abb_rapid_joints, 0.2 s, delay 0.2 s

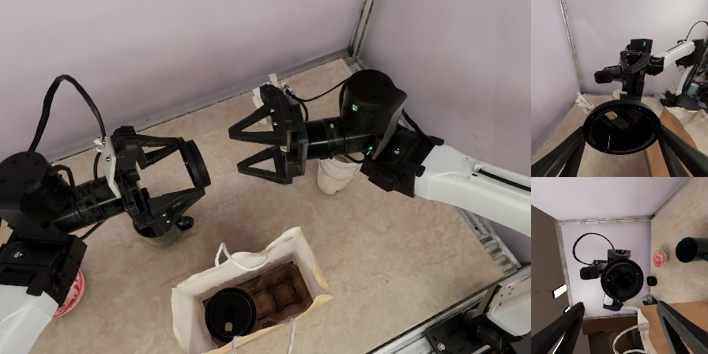R joints 25 98 77 18 -49 89, 395 -76 331, 28 96 -5, -4 -4 -100, 94. L joints -29 116 99 9 60 3, 407 11 323, 2 -100 -6, -100 -2 7, 90. Camera 153 -1 762, 39 -18 -90, -42 -91 0
T_ROB_R: MoveAbsJ [24.7,98.4,76.6,18.1,-48.8,88.7], vmax, fine, tool0;
T_ROB_R: g_MoveTo 94.2;
T_ROB_L: MoveAbsJ [-28.7,115.6,99.5,9.2,60.1,2.5], vmax, fine, tool0;
T_ROB_L: g_MoveTo 89.7;

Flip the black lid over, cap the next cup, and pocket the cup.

T_ROB_R: MoveAbsJ [25.1,98.1,76.7,20.8,-47.4,89.9], vmax, fine, tool0;
T_ROB_R: g_MoveTo 94.6;
T_ROB_L: MoveAbsJ [-29.2,115.5,101.4,12.4,60.6,0.4], vmax, fine, tool0;
T_ROB_L: g_MoveTo 85.9;
